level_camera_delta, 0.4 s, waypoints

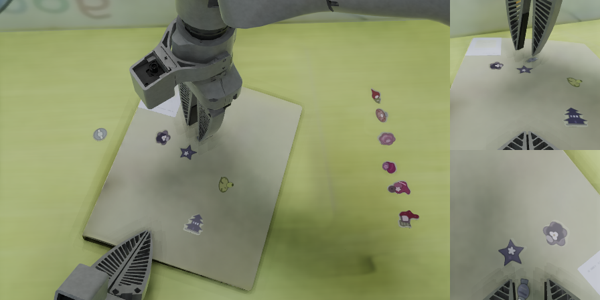R -39 768 499, -7 100 5, -56 -8 82, 24. L -111 790 322, 32 42 85, 94 0 -35, 0. Camera 817, 0 86 51, 100 0 0

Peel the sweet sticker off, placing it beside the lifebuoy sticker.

R508514497499501500499 L500500500
